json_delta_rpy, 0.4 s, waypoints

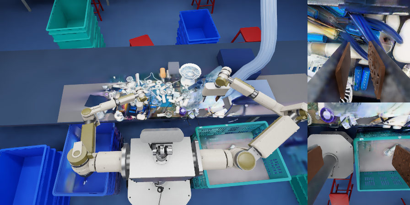R 424 -363 334, -2 1 -100, 1 -100 -1, 84. L 529 135 54, 8 1 -100, -99 10 -8, 20. Camera -131 25 1338, 47 0 -88, -2 -100 -1

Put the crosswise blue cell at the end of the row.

{"right": {"rotation": {"roll": 0.0, "pitch": 0.1, "yaw": 0.0}}, "left": {"position": {"x": 0.6, "y": -108.1, "z": 1.2}, "rotation": {"roll": -1.2, "pitch": -3.8, "yaw": 3.2}}}
